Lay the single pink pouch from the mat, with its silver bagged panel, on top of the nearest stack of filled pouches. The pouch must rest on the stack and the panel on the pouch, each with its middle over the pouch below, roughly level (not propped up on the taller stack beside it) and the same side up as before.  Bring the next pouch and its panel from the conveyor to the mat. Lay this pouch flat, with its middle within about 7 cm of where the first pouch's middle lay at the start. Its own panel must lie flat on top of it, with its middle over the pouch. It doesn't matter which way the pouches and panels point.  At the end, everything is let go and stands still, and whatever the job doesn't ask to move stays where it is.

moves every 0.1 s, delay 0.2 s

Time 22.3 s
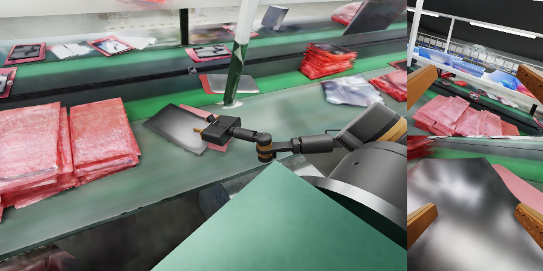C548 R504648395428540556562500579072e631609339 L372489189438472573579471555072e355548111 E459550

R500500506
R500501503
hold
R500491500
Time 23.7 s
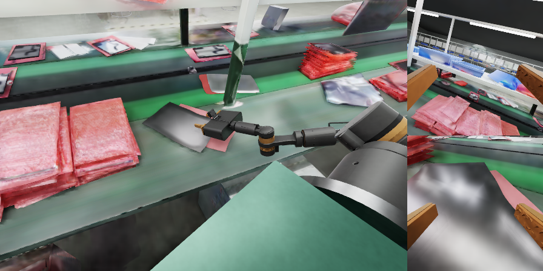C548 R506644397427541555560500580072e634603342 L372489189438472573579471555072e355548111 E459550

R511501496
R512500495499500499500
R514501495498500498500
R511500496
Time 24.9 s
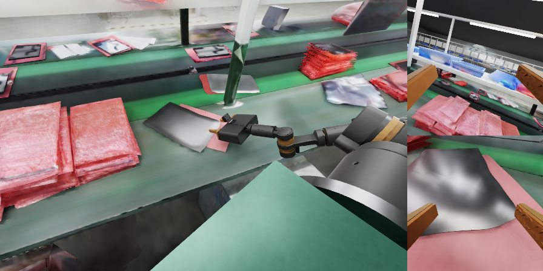C548 R521644391431548554561500579072e645591338 L372489189438472573579471555072e355548111 E459550

R509501497
R507501497499501499500
R507503497
R506502498500500499500
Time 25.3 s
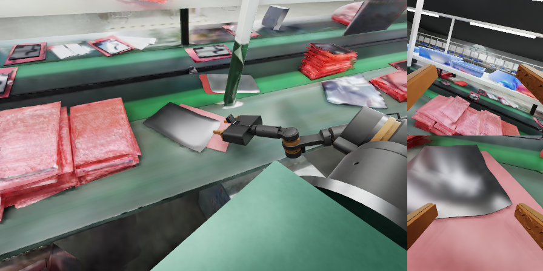C548 R524644390432550553562500579072e647588337 L372489189438472573579471555072e355548111 E459550

R505502499
R504501499
R502503499
R500504500
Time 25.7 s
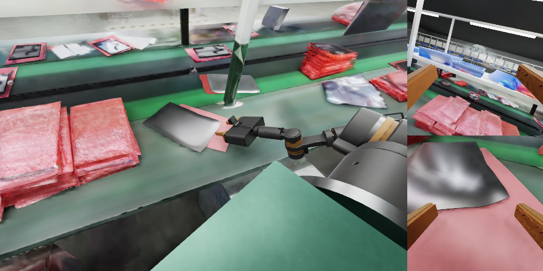C548 R527645389432551553562500579072e648587336 L372489189438472573579471555072e355548111 E459550

R500504500
R500503500
R500503500
R500503500
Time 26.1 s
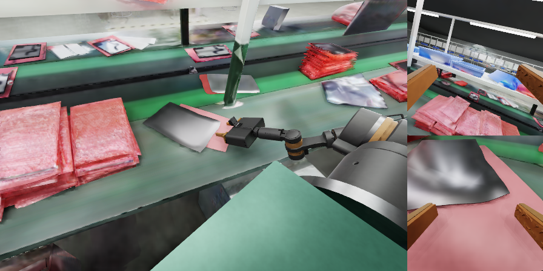C548 R527647389432551553562500579072e648588335 L372489189438472573579471555072e355548111 E459550

R500503500
R500502500
R500502500
R500502500
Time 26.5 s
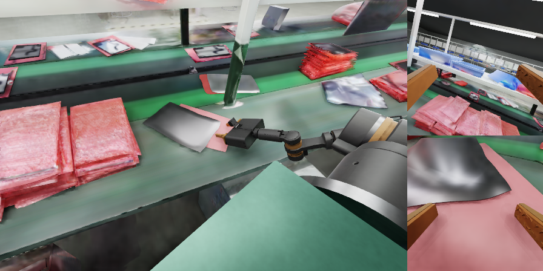C548 R527648389432551553562500579072e648589335 L372489189438472573579471555072e355548111 E459550

R500502501
R500502501
R500502500
R500502500
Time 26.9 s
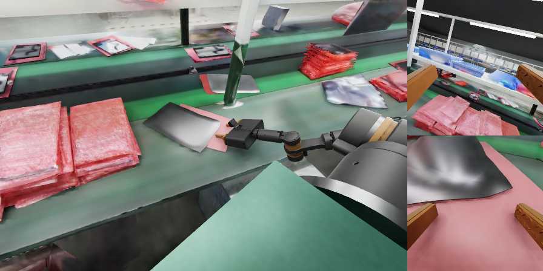C548 R527649389432551553562500579072e648589334 L372489189438472573579471555072e355548111 E459550

R500503500
R500503500
R500502500
hold
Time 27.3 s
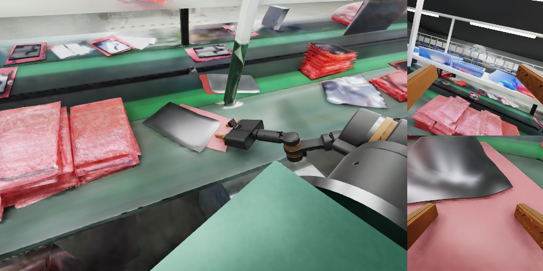C548 R527649389432550554562500579072e648590334 L372489189438472573579471555072e355548111 E459550

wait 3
R501502498
R502503497
R503503492500502499500
R503502487500503500500
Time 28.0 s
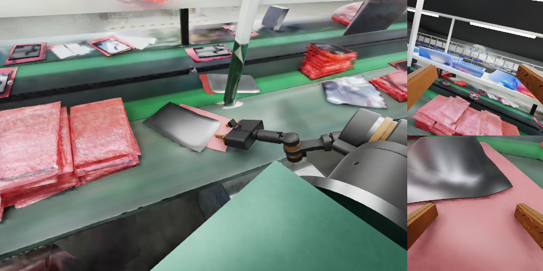C548 R527650389432549554562500579072e648591333 L372489189438472573578471555072e355548111 E459550

R502501489
R503502489500502500500
R503502487500504500500
R502502489
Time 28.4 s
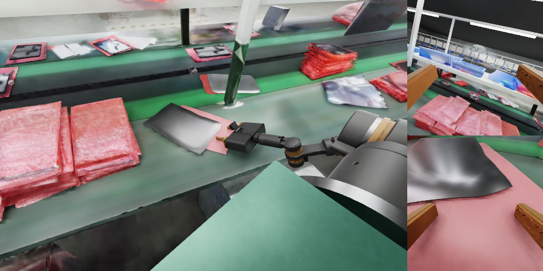C548 R528649385434549557565500576072e649592331 L372489189438472573579471555072e355548111 E459550

R502501488500502500500
R503502486501503500500
R502502489
R503502489500502499500
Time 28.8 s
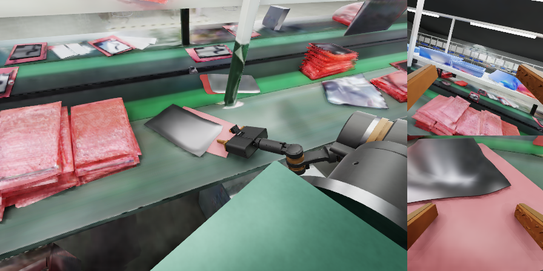C548 R529649380437548561569500572072e649594328 L372489189438472573579471555072e355548111 E459550

R504502487500504499500
R502502489
R502502489501502500500
R503502486501503500500
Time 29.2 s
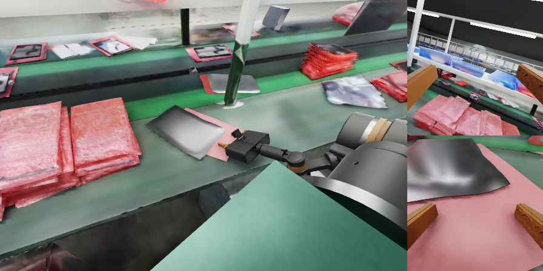C548 R530649376439548563572500569072e649597324 L372489189438472573579471555072e355548111 E459550

R502502489
R502501489500502500500
R503501487501503500500
R502503489
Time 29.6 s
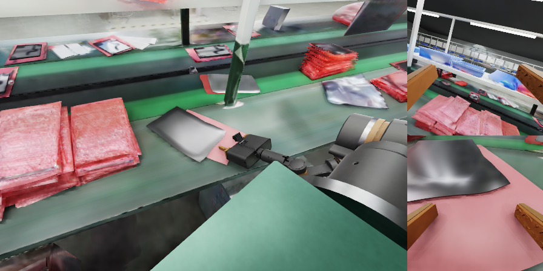C548 R531649372442547566575499566072e649600320 L372489189438472573579471555072e355548111 E459550

R502502489500502500500
R504501486501503500500
R503502489
R502502489500502500500
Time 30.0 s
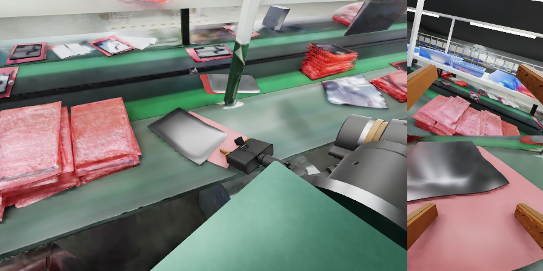C548 R532649367444545569578499563072e649603316 L372489189438472573579471555072e355548111 E459550

R503502487500504500500
R503502489
R502502489500502499500
R503502487501503499500
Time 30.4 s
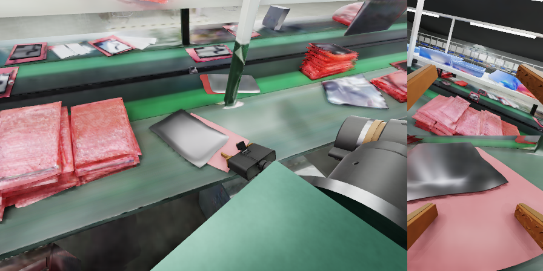C548 R533649363447545572580500560072e648605311 L372489189438472573579471555072e355548111 E459550

R502502489
R503502489500502500500
R504502486500503500500
R502502489
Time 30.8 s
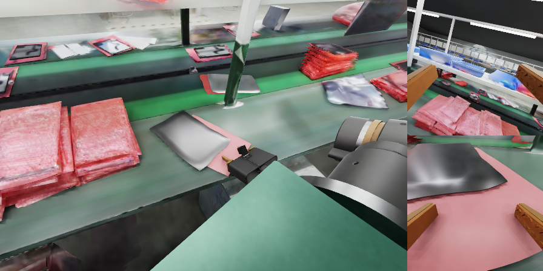C548 R534649359450544574583499556072e647608307 L372489189438472573579471555072e355548111 E459550

R502502489500502500500
R503501487501504500500
R502502489
R502502489500502499500
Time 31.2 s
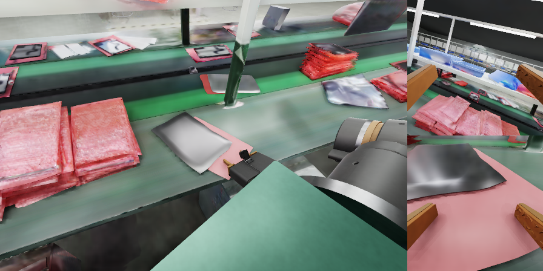C548 R536649354453543577585500552072e646610302 L372489189438472573579471555072e355548111 E459550

R503502487500503500500
R502502489
R503502489500502500500
R504502487501504500500
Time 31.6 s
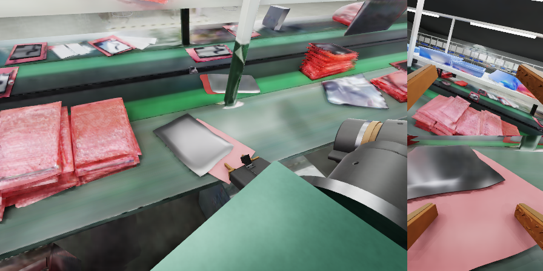C548 R536649350455542579587500549072e645612296 L372489189438472573579471555072e355548111 E459550

R502502489
R502502489500502499500
R503502486500503500500
R502502489
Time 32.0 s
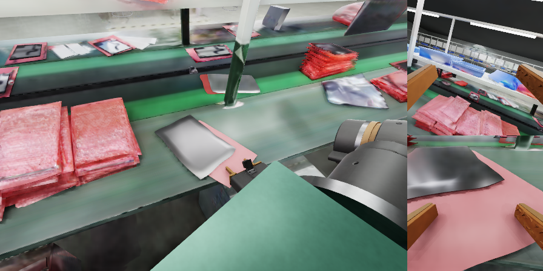C548 R538649346459541582589500545072e644613292 L372489189438472573579471555072e355548111 E459550

R502502489500502499500
R503501487500504500500
R502502489
R503502489500502500500
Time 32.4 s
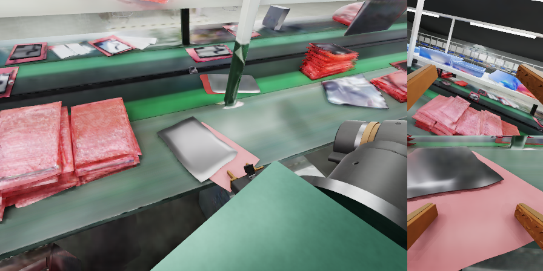C548 R539649341463540584591500541072e643614287 L372489189438472573579471555072e355548111 E459550

R504501487500503500500
R502502489
R502502489500503500500
R503502487501504500500
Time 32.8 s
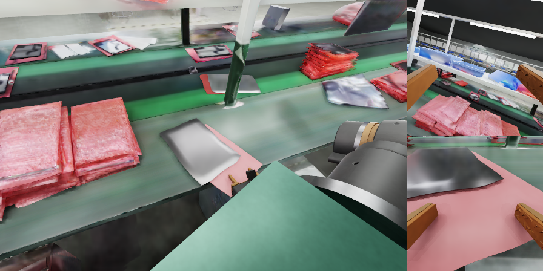C548 R540649337465540585593500538072e641615282 L372489189438472573579471555072e355548111 E459550

R502502489
R501502495
R500501498
R501496498499499501500
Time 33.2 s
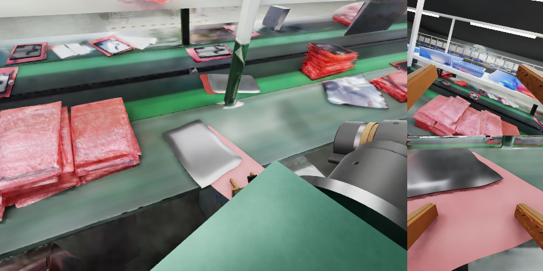C548 R541650333468539587594500534072e640616279 L372489189438471573579471555072e355548111 E459550

R501491498498498502500
R502491496496494507489
R504491495494490512489
R506491495494489512486
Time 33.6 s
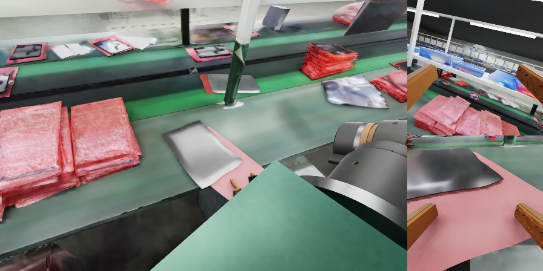C548 R541648332462541583592507538067e644611283 L372489189438472573579471555072e355548111 E459550

R506491495494489512490
R505493495494489512486
R504495495494489512489
R504496495493492513491
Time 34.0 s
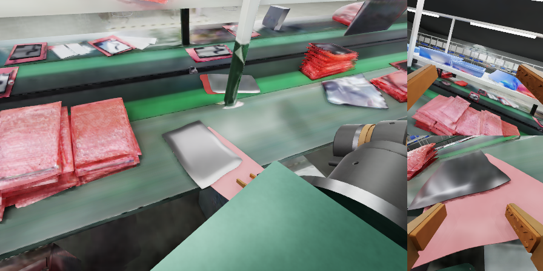C548 R543644330442538572581529550049e654597299 L372489189438472573579471555072e355548111 E459550

R505496495493495513494
R504497494493500514500
R504497494492503514500
R503498493491503514500
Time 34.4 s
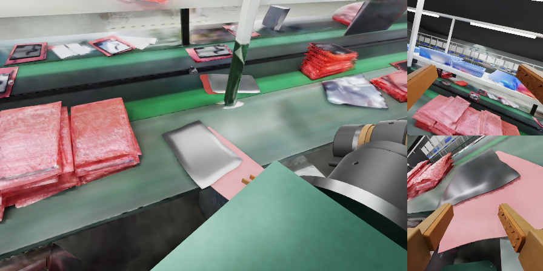C548 R544642328429532563569551551041e657588311 L372489189438472573579471555072e355548111 E459550

R503499493491504515500
R503500493491504515500
R503500492491504515500
R503500492492504515500
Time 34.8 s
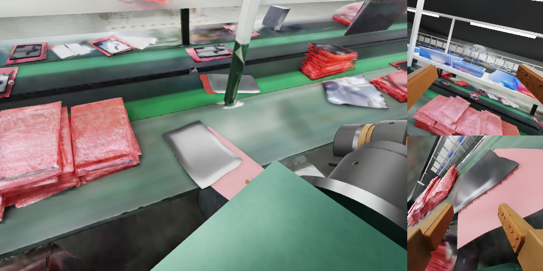C548 R546642325427524564558572539041e656589311 L372489189438472573579471555072e355548111 E459550

R503501492492504515500
R502503494491503515500
R502505495491503515500
R501506497491503515500
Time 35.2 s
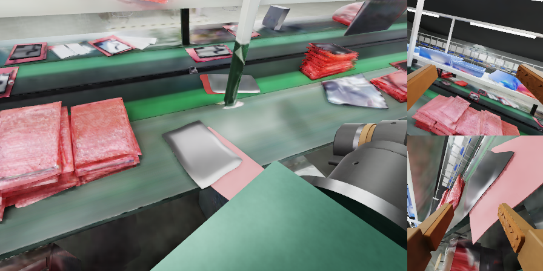C548 R547642322426515565541588525041e655593309 L372489189438472573579471555072e355548111 E459550

R500507497491503515500
R500508499494501511500
R499508500496500507500
R499506500496501506500
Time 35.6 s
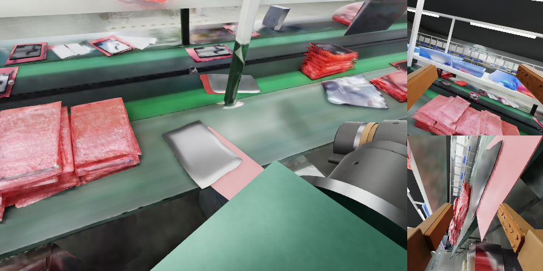C548 R547645321426508567522597513041e653598308 L372489189438472573579471555072e355548111 E459550

R500505500497501505500
R500505500498500505500
R500505500498500504500
R499505500498500503500
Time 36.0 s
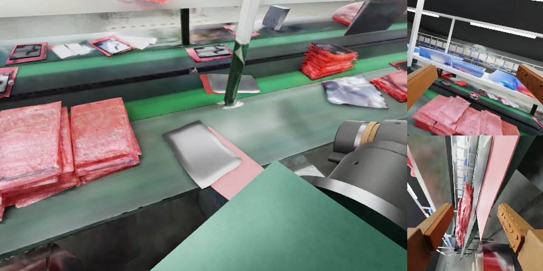C548 R547648321426505567514599508041e651601308 L372489189438472573579471555072e355548111 E459550

R499504500498500503500
R500503500498500503500
R500503500498500503500
R500503500
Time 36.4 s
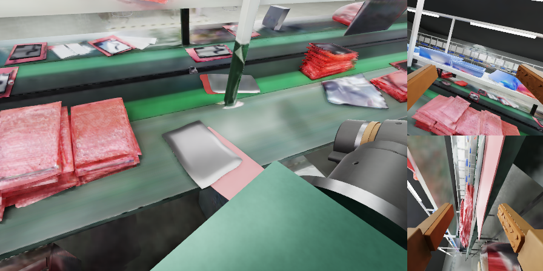C548 R547649321426504567509599505041e650602308 L372489189438472573579471555072e355548111 E459550

R500503500499500502500
R500503500
R500502500499500502500
R500502500
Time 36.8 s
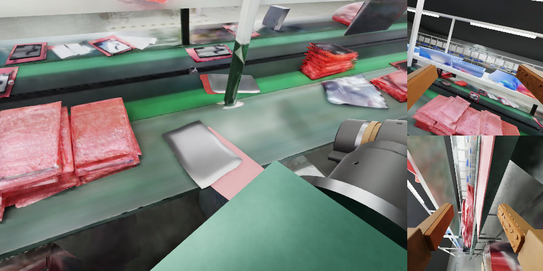C548 R547651321426503567507600503041e650603308 L372489189438472573579471555072e355548111 E459550

R500502500499501502500
R500502500
R500503500499500502500
R500503500498500502500
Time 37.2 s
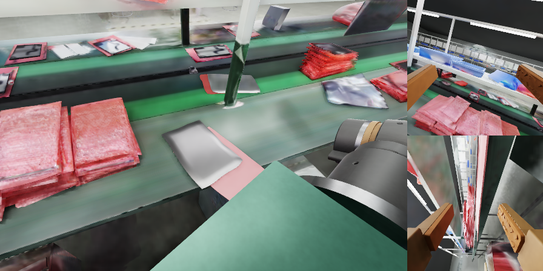C548 R547651321426502567504600502041e649604308 L372489189438472573579471555072e355548111 E459550

R500502500499500502500
R500502500
R500502500499500501500
hold
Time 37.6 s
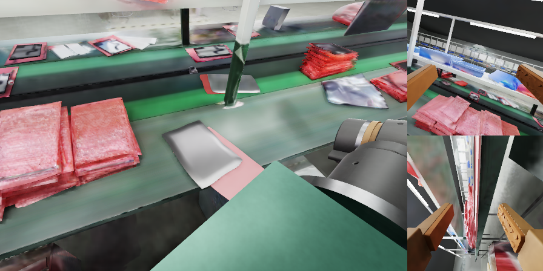C548 R547652321426501567501600500041e648605308 L372489189438472573579471555072e355548111 E459550

hold
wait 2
R495500504
R491500509
R493499508
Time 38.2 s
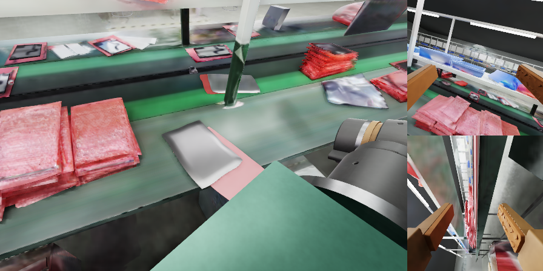C548 R546653321426501567500600500041e648606308 L372489189438472573579471555072e355548111 E459550

R494499508
R492500509
R493500508
R493500508
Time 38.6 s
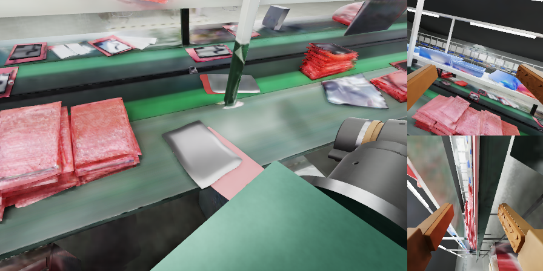C548 R543653325426501567500600499041e647607309 L372489189438472573579471555072e355548111 E459550

R491500510
R493499508
R493499508
R492500509500499500500
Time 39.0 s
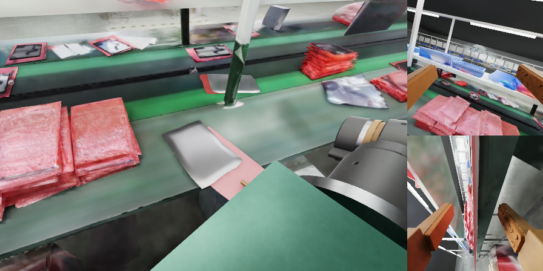C548 R540653328426500567500600499041e646608311 L372489189438472573579471555072e355548111 E459550

R494499507
R498499503
hold
R500500501500500500460
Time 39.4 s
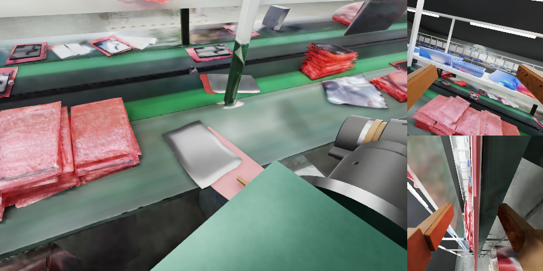C548 R537652330425501566500600499041e645608312 L372489189438472573579471555072e355548111 E459550

R500500501500500500460
R500500500501500500469
R500501500500500500480
R500500500500500500492
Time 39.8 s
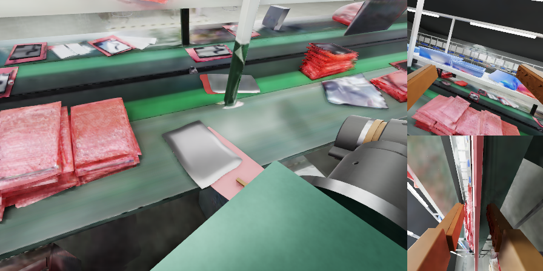C548 R537653331425500566500600500008e645608312 L372489189438472573579471555072e355548111 E459550

hold
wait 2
R500493500
R500486500
R494472502
